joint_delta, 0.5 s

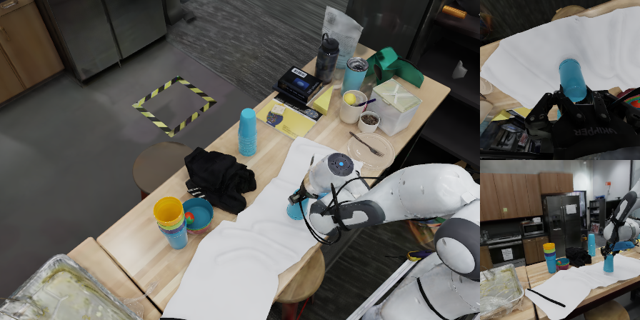R joints 0 -13 -10 -160 -8 167 6, 448 -68 119, 30 -5 -95, 16 99 0, 53. Camera 79 520 1262, 44 -38 -81, -66 -75 0

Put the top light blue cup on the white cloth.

R510524492505514521491523
